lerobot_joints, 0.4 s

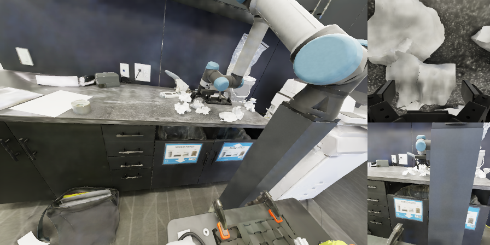R joints -166 -29 114 -189 -93 190, 520 254 55, 25 2 -97, -6 100 0, 85. Camera -331 623 431, 80 -27 -53, -21 -96 18
{"j1.pos": -166.3, "j2.pos": -29.3, "j3.pos": 114.0, "j4.pos": -189.3, "j5.pos": -92.8, "j6.pos": 190.1, "grip.pos": 100}

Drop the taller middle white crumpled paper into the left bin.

{"j1.pos": -166.4, "j2.pos": -26.5, "j3.pos": 112.3, "j4.pos": -190.5, "j5.pos": -92.8, "j6.pos": 190.0, "grip.pos": 100}
